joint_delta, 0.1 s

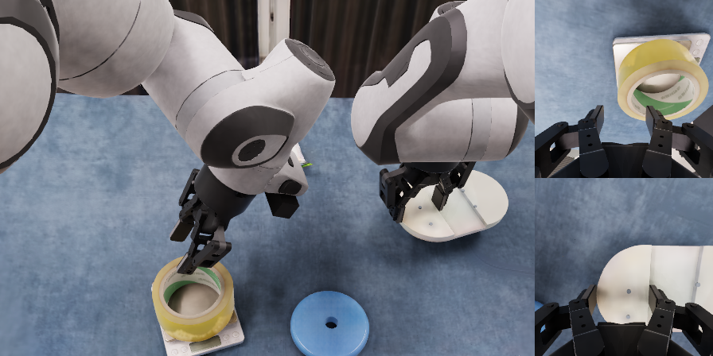R joints 0 10 1 -142 0 150 -64, 472 -238 80, -2 1 -100, 34 -94 -1, 57. L joints -14 14 -18 -133 27 119 -20, 389 92 96, -14 48 -86, -97 -25 2, 48. Camera -136 -17 835, 66 0 -75, 0 -100 0

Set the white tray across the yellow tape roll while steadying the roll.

R515360525344500531560460 L530550500595403392647501
